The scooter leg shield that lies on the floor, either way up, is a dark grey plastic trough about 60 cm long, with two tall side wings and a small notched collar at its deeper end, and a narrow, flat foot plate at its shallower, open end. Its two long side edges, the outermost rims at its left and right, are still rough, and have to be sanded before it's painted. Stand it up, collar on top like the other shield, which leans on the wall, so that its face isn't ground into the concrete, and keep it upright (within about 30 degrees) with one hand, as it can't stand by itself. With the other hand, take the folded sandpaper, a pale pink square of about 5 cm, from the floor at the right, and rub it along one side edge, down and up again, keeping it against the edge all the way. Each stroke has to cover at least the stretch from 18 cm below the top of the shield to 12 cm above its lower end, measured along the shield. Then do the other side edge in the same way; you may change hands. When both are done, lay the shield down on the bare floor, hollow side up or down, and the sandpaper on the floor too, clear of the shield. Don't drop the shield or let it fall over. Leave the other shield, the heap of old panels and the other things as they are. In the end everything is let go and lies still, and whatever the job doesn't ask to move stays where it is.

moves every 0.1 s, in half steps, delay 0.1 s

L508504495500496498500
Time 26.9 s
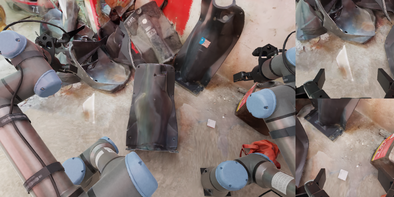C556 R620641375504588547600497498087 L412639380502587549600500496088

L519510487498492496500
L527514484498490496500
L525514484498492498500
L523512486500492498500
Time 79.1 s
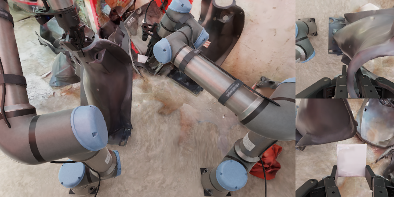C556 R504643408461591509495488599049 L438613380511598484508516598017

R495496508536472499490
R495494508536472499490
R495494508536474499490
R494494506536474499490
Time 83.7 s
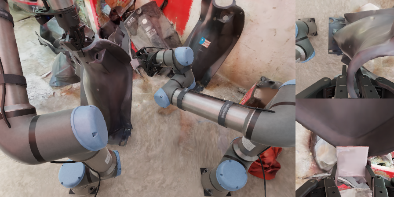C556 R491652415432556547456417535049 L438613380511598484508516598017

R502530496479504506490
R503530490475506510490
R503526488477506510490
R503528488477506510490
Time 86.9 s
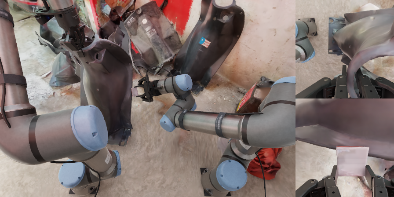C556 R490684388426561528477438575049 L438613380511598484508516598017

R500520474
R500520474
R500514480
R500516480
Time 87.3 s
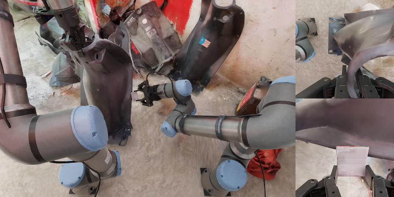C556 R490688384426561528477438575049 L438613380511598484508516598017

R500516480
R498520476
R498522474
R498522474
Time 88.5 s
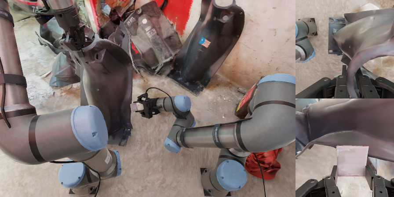C556 R490698372426560530478435573049 L438613380511598484508516598017

R500518480506500500490
R500524476508500501490
R498522476508500501490
R498522476508500501490
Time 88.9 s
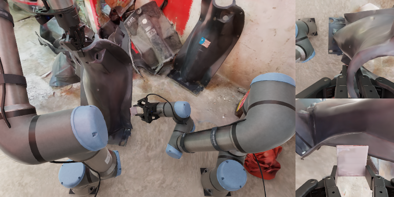C556 R489701368426558533478432570049 L438613380511598484508516598017

R497516482
R499518482506502500490
R499518484508502501490
R498522478512502501490
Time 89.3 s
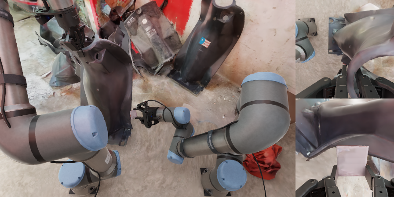C556 R489705364426557536479429568049 L438613380511598484508516598017

R497518482510502501490
R497516484510502503490
R499514488508502503490
R499514488510502503490
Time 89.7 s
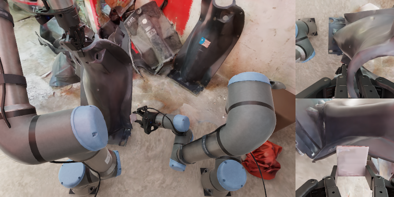C556 R489708361425553540480425563049 L438613380511598484508516598017

R499514490510502503490
R499512490510502503490
R500512494510502505490
R500510494510502503490
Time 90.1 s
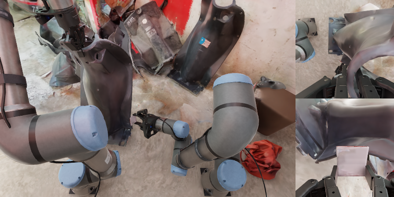C556 R488710359425549544483421559049 L438613380511598484508516598017

R500510494508502503490
R498508494506502502490
R498506496506502502490
R500506500506504506490
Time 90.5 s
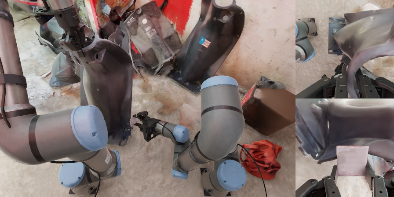C556 R488712358425545547485418555049 L438613380511598484508516598017

R502504502505506508490
R502506504505506510490
R502504504505506508490
R500504504505504508490
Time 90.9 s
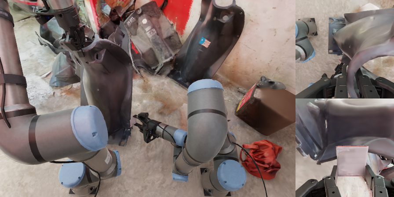C556 R489712359424540551491415553049 L438613380511598484508516598017

R500504504505504508490
R500502504504502506490
R500502504504504506490
R500500504504504506490
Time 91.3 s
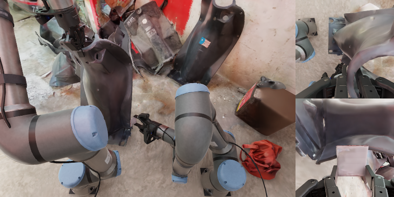C556 R489713359423535554496414550049 L438613380511598484508516598017

R500504504505506508490
R500504504505504508490
R500504504505504508490
R500502506505504508490
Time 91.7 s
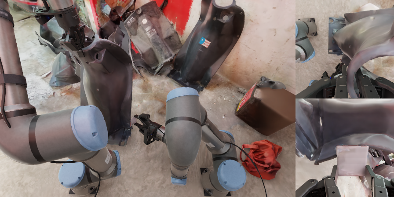C556 R489714360424530557502412548049 L438613380511598484508516598017

R500502504503506508490
R500502504504504506490
hold
hold
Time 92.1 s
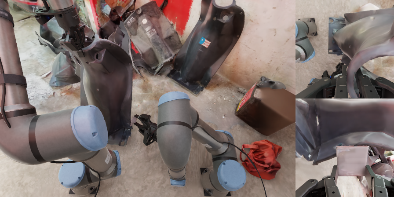C556 R489714361424525560507411546049 L438613380511598484508516598017

hold
hold
R498488502492500501490
R496478504484502501490
R496466504480502502490
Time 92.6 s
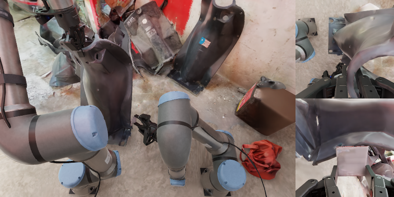C556 R489713361424526559507412548049 L438613380511598484508516598017

R498472504484502503490
R500472506484502505490
R499472510480502502490
R499468512478502504490
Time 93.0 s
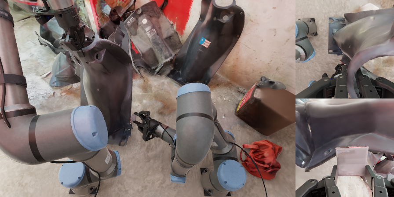C556 R488708362424532557509419557049 L438613380511598484508516598017

R501478508484502503490
R501480512488502503490
R501480518490502503490
R502474524488504505490
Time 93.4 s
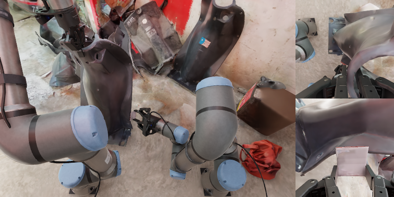C556 R488705364424536555511425565049 L438613380511598484508516598017

R500476524488504505490
R502478522488504503490
R500476524492502501490
R502478522
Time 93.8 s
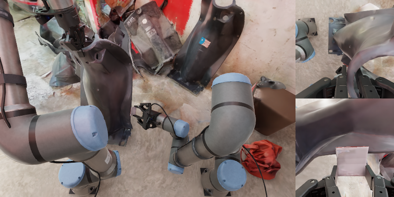C556 R489701368425539553514431571049 L438613380511598484508516598017

R502474524498500502490
R502476526
R502476526
R501484518
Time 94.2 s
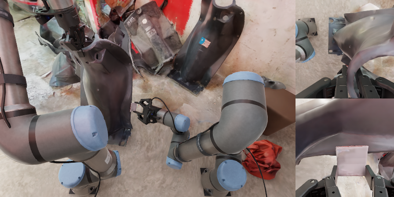C556 R489697373425540553515432572049 L438613380511598484508516598017

R501484516500502502490
R501482518
R502476526
R502476526
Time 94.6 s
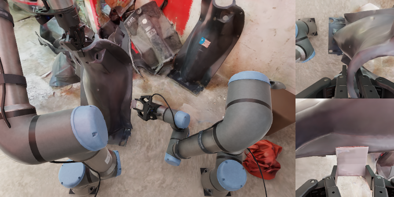C556 R489694376425539553516432572049 L438613380511598484508516598017

R502474526
R501482516
R501482516
R501484518
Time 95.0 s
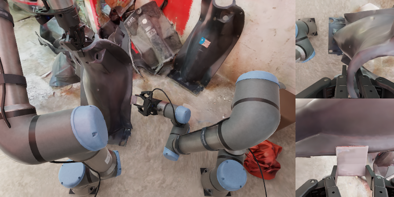C556 R490691380425539553516432572049 L438613381511598484508516598017

R502476526
R502476526
R500474526
R501484516
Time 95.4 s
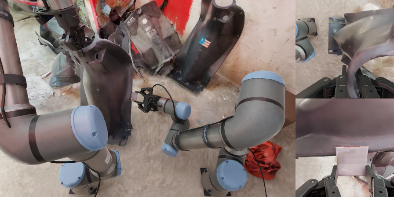C556 R490687384425539553516432572049 L438613381511598484508516598017

R501482516
R501482518
R502476526
R502476526
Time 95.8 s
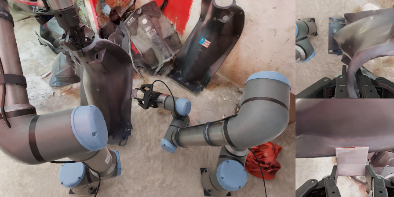C556 R490684388425539553516432572049 L438613381511598484508516598017

R502476526
R501482518
R501482516
R501480518
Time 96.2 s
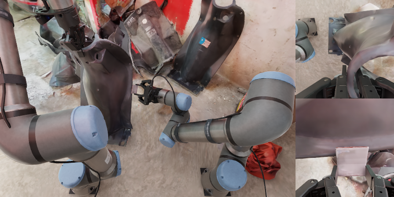C556 R490681392425539553516432572049 L438613380511598484508516598017

R500474526
R500476526
R502476526
R501484516
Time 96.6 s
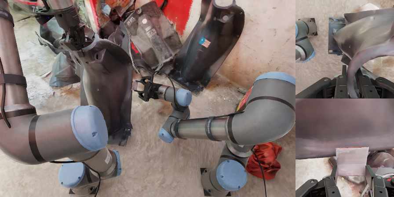C556 R490678396425539553516432572049 L438613380511598484508516598017

R501482516504502502490
R501480516
R500474524508500501490
R502476526506500498490
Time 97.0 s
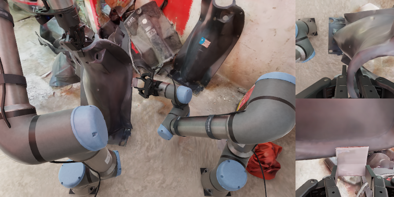C556 R490674399425538555517431571049 L438613380511598484508516598017

R500474526508500501490
R501484516
R501484516506500500490
R501482516506500500490
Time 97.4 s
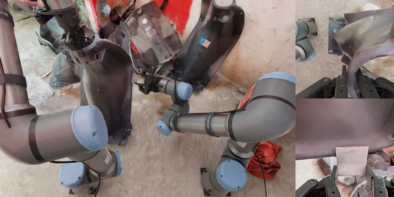C556 R491671403425536556517429568049 L438613380511598484508516598017

R500474524510500501490
R500476524510500501490
R500476526510500499490
R501484516
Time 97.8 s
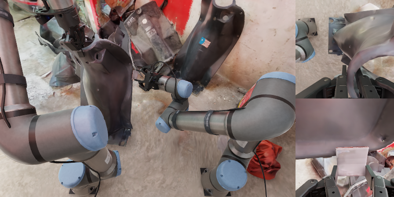C556 R491667407425532558517425564049 L439613380511598484508516598017

R499484516506500498490
R501482516508500501490
R500474524512500501490
R500476524512500501490
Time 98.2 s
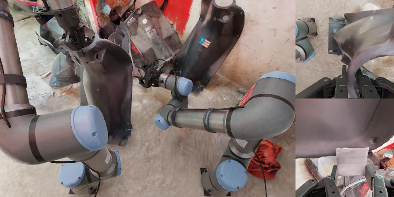C556 R491663410425530559517422561049 L439613380511598484508516598017

R500480520510500499490
R501478518516498499490
R499474516524498498490
R499474514524498500490
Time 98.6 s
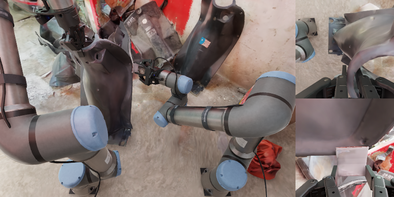C556 R491659413425525561516417554049 L439613380511598484508516598017

R499476512524500498490
R499474514526498500490
R499476514524498498490
R499476512522498500490
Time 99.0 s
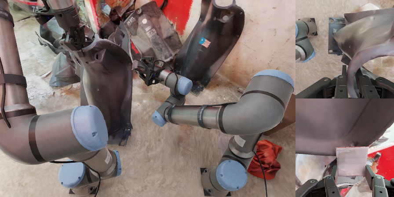C556 R491654416424515564515410540049 L439613380511598484508516598017

R499474510524498498490
R497474512524498500490
R497474508522498498490
R496472506518498497490
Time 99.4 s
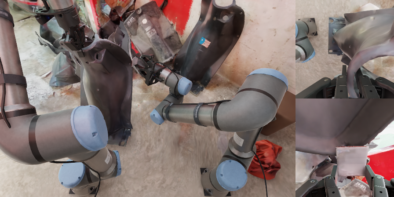C556 R490650418424507564514405527049 L439613380511598484508516598017

R496466504522498496490
R496474504516498497490
R496476502516498497490
R496474502516498497490
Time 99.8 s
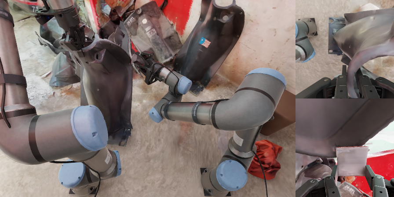C556 R490645418423501564512402516049 L439613380511598484508516598017

R494466504522498498490
R496474504516498499490
R498488502508500499490
hold
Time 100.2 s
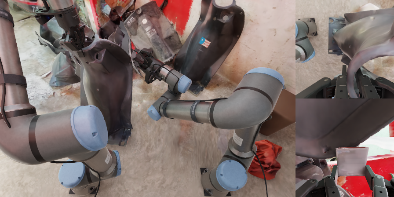C556 R489640418422495563511401506049 L439613380511598484508516598017

hold
hold
hold
R510500495 L500496500
R523500492 L500494500
